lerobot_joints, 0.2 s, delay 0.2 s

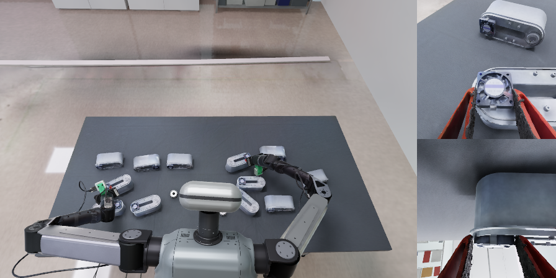R joints 22 136 -86 -34 -42 -142, 584 -225 87, 51 34 -79, -45 89 9, 38. L joints 7 94 -49 102 69 -119, 339 546 91, 71 42 -57, 52 -86 2, 39. Camera -129 7 1303, 57 1 -82, 5 -100 2
{"right_j1.pos": 21.6, "right_j2.pos": 136.4, "right_j3.pos": -86.4, "right_j4.pos": -33.9, "right_j5.pos": -42.0, "right_j6.pos": -142.0, "right_grip.pos": 38, "left_j1.pos": 6.9, "left_j2.pos": 93.6, "left_j3.pos": -49.4, "left_j4.pos": 101.6, "left_j5.pos": 69.5, "left_j6.pos": -118.9, "left_grip.pos": 39}

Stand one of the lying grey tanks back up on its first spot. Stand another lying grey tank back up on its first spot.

{"right_j1.pos": 21.8, "right_j2.pos": 136.1, "right_j3.pos": -87.8, "right_j4.pos": -31.4, "right_j5.pos": -41.0, "right_j6.pos": -149.8, "right_grip.pos": 0, "left_j1.pos": 9.6, "left_j2.pos": 94.4, "left_j3.pos": -50.4, "left_j4.pos": 107.1, "left_j5.pos": 69.6, "left_j6.pos": -120.6, "left_grip.pos": 0}
